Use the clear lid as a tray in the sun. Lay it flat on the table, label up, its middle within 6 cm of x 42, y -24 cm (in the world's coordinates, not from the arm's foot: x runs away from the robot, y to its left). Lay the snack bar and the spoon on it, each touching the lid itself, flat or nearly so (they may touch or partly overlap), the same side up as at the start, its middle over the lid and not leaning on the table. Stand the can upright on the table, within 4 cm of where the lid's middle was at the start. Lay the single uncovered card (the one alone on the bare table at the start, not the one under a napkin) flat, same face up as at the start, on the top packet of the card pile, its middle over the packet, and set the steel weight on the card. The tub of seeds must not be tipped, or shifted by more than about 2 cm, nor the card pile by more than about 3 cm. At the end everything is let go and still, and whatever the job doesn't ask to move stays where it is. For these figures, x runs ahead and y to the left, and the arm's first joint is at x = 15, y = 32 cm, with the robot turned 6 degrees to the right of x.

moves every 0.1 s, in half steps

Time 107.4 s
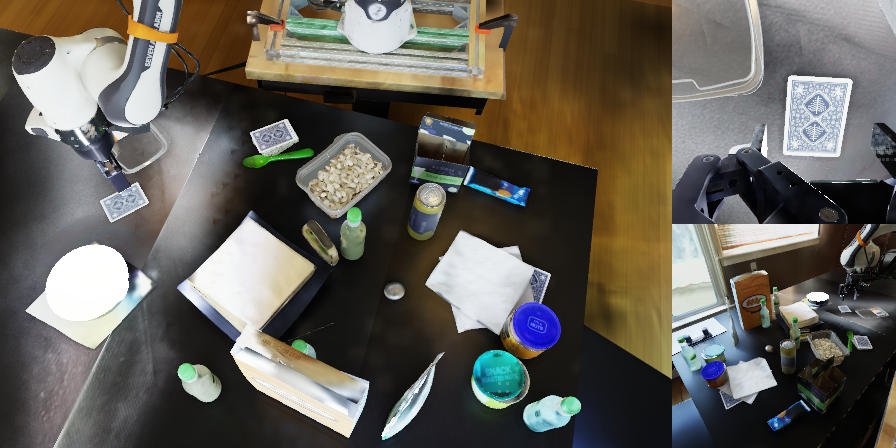C563 R387733391498600499560501420079e465601450

R500504472502512497500
R502504473502512497500
R502502476502512497500
R505498480505510496500
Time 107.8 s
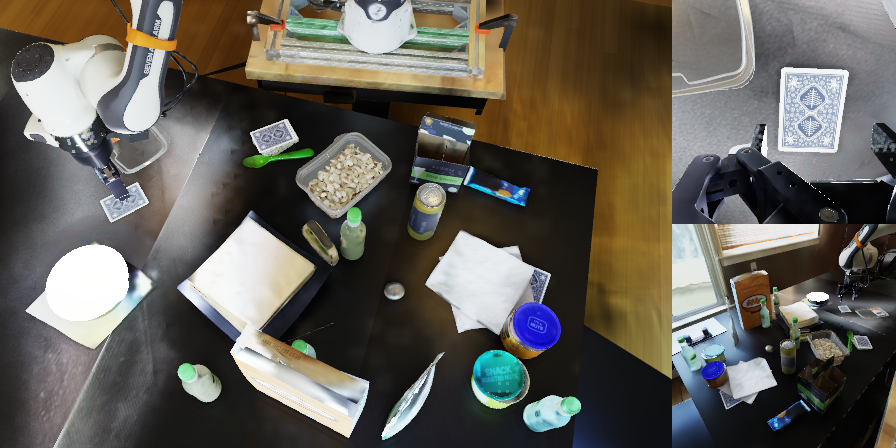C563 R386735388498600499559500419079e464604449

R506494485505510496500
R507492488504508498500
R506492490502508497500
R508492491502508497500
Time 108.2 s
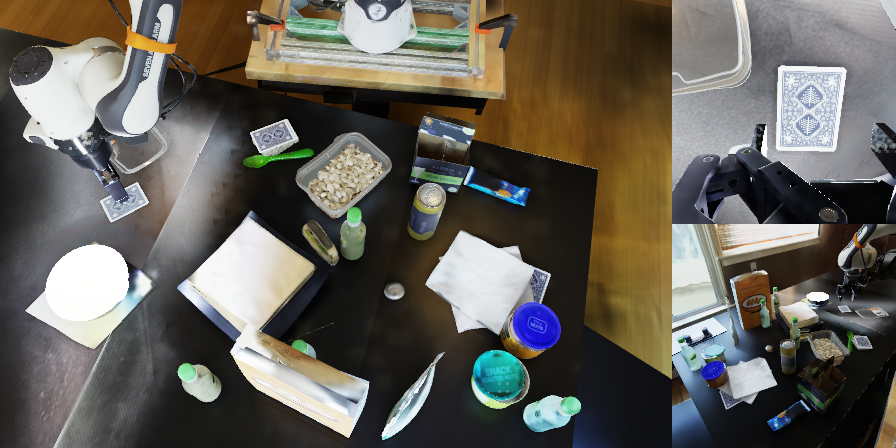C563 R386735387498600499558500418079e464605448

R507492492502508497500
R504494493
R502498497
hold
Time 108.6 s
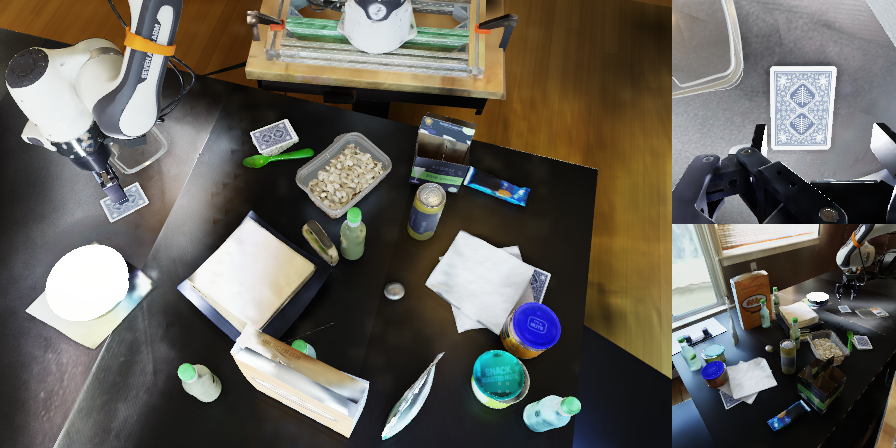C563 R387734386499600500555500417079e465605447

hold
R501502503
R499502502
hold
